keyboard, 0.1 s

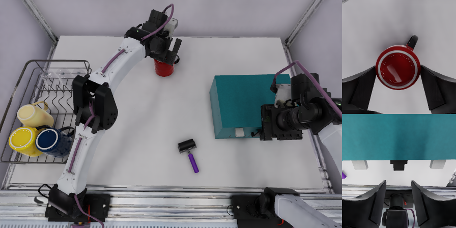R 310 584 201, -1 96 29, 100 0 2, 50. L -31 648 569, 29 77 57, 89 0 -45, 84. Camera 728, 0 90 43, 100 0 0

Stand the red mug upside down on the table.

L> d1 r1 w1 z2
